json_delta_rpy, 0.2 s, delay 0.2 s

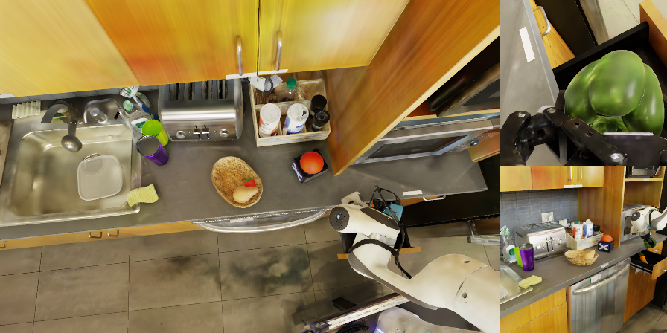R 381 -67 62, -16 -68 -72, -77 54 -34, 82. Camera 435 425 1095, 28 -9 -96, -33 -95 -1

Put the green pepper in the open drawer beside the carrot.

{"arm": {"position": {"x": -8.8, "y": -17.4, "z": -21.8}, "rotation": {"roll": -1.4, "pitch": 3.6, "yaw": 3.8}, "grip": 0.48}}
